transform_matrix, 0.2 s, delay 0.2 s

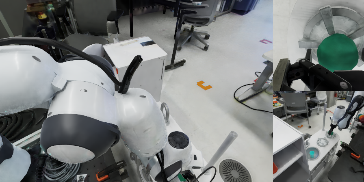R 622 -166 43, 20 -6 -98, -26 96 -11, 88. Camera 320 -346 865, 27 67 -70, 93 -37 0
matrix: -0.944 -0.259 0.202 0.622 -0.276 0.959 -0.060 -0.166 -0.179 -0.112 -0.977 0.043; gripper: 0.088

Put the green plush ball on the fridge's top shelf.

matrix: -0.947 -0.257 0.194 0.621 -0.271 0.961 -0.049 -0.164 -0.174 -0.099 -0.980 0.042; gripper: 0.044
